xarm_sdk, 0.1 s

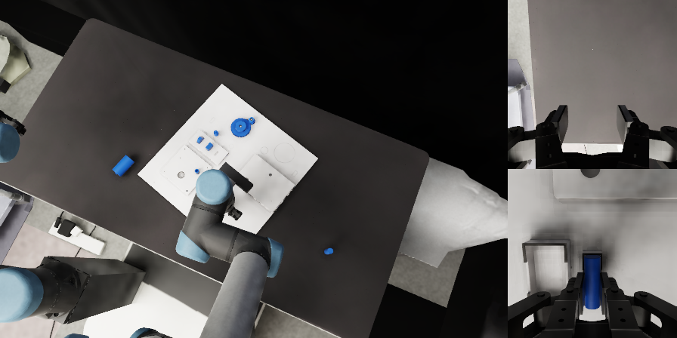R 389 -90 41, 0 0 -100, -29 -96 0, 14. L 350 480 185, 0 0 -100, 0 -100 0, 44. Camera 269 -231 1130, 22 9 -97, 39 -92 0
right.set_servo_cartesian([388.6, -90.3, 40.7, -179.9, 0.0, -17.0])
right.set_gripper_position(135)
left.set_servo_cartesian([350.0, 480.3, 184.9, -179.9, 0.1, 0.2])
left.set_gripper_position(444)

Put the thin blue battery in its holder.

right.set_servo_cartesian([388.5, -90.3, 40.4, -179.9, 0.0, -17.0])
right.set_gripper_position(32)
left.set_servo_cartesian([350.2, 480.1, 184.9, -179.9, 0.1, 0.2])
left.set_gripper_position(443)
